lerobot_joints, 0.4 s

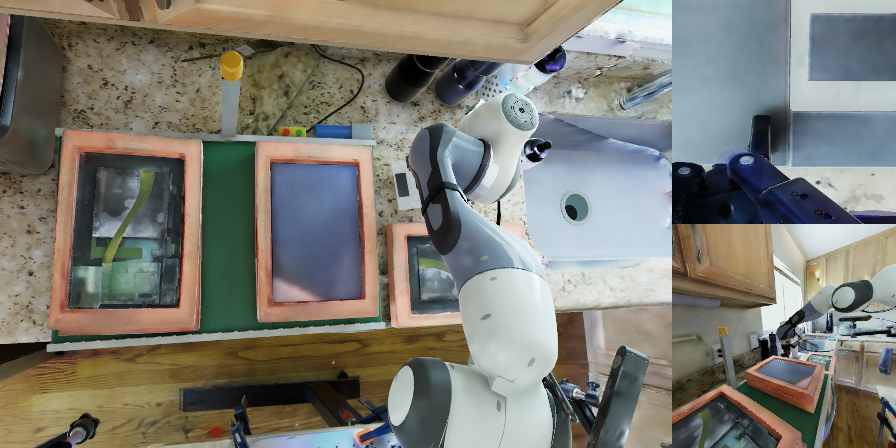R joints -19 51 -2 -73 3 125 -27, 706 -256 8, 0 0 -100, -10 100 0, 73. Camera 452 199 934, 13 -25 -96, -4 -97 24
{"j1.pos": -18.6, "j2.pos": 51.4, "j3.pos": -1.9, "j4.pos": -72.9, "j5.pos": 2.9, "j6.pos": 124.8, "j7.pos": -27.4, "grip.pos": 83}

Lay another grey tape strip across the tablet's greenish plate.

{"j1.pos": -18.6, "j2.pos": 51.4, "j3.pos": -1.9, "j4.pos": -72.6, "j5.pos": 3.1, "j6.pos": 124.7, "j7.pos": -28.1, "grip.pos": 83}
